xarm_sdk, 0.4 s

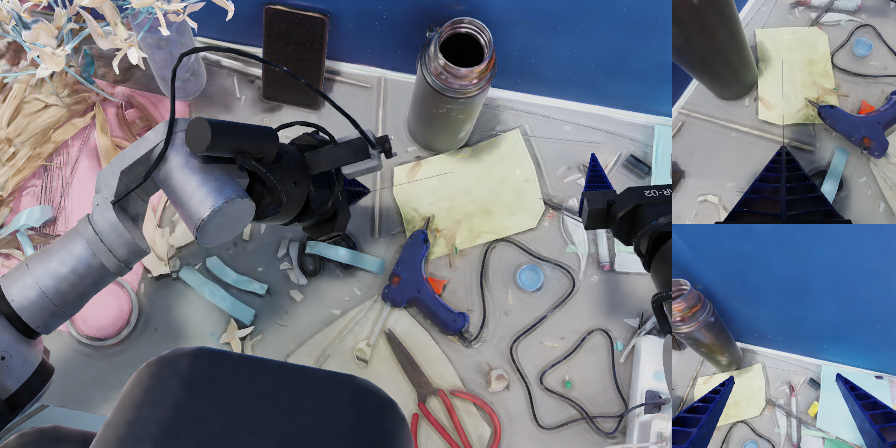R 447 -322 250, 80 20 -56, 25 -97 1, 103. L 408 -42 71, 27 -61 -74, -91 -41 0, 1. Camera 122 -60 1151, 22 4 -98, 18 -98 0
right.set_servo_cartesian([447.0, -322.3, 250.2, 179.0, -55.9, 15.4])
right.set_gripper_position(850)
left.set_servo_cartesian([407.5, -42.5, 71.1, 179.9, -42.0, -65.6])
left.set_gripper_position(6)

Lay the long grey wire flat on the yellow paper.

left.set_servo_cartesian([430.2, -99.7, 53.2, 179.9, -41.9, -66.1])
left.set_gripper_position(0)
